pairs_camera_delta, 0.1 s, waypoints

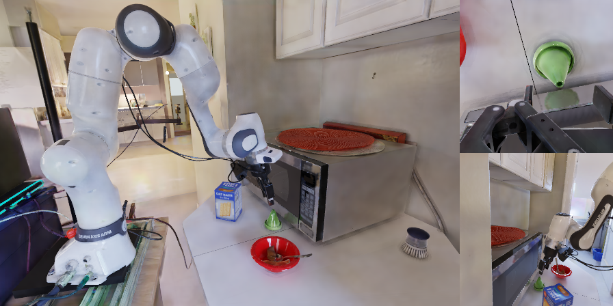R 150 180 871, 26 92 30, -16 -27 95, 67. Camera 537, -4 -96 -27

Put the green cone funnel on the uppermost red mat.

position x=+3 y=-1 z=+1 rotation rx=-0.4 ry=+0.2 rz=-0.1 grip=-1
